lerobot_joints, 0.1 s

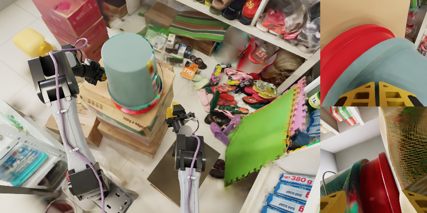R joints 30 197 110 87 -22 111, 459 188 -189, 60 80 1, -27 22 -94, 51. L joints 56 157 111 -35 43 -33, 377 516 -97, 63 -29 -72, 76 3 65, 0. Camera 89 -9 702, 34 25 -91, 59 -81 0
{"right_j1.pos": 30.5, "right_j2.pos": 197.2, "right_j3.pos": 110.3, "right_j4.pos": 87.5, "right_j5.pos": -22.1, "right_j6.pos": 110.5, "right_grip.pos": 55, "left_j1.pos": 55.7, "left_j2.pos": 157.0, "left_j3.pos": 110.9, "left_j4.pos": -34.8, "left_j5.pos": 42.9, "left_j6.pos": -33.3, "left_grip.pos": 0}

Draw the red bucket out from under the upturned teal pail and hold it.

{"right_j1.pos": 30.7, "right_j2.pos": 198.3, "right_j3.pos": 111.7, "right_j4.pos": 87.2, "right_j5.pos": -21.4, "right_j6.pos": 111.5, "right_grip.pos": 54, "left_j1.pos": 51.6, "left_j2.pos": 150.8, "left_j3.pos": 102.8, "left_j4.pos": -30.0, "left_j5.pos": 44.4, "left_j6.pos": -37.2, "left_grip.pos": 0}
